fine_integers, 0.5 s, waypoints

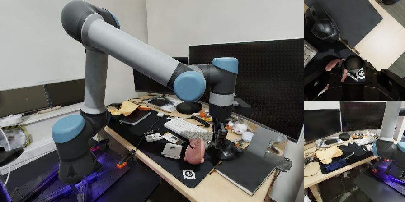R 310 -482 149, 0 -1 -100, -90 -44 0, 36. Camera -215 -576 487, 75 57 -33, 59 -81 -4
30971,-48152,14930,26577,-16650,46,3560

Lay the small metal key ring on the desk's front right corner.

22194,-55295,14542,24134,-20023,25,40
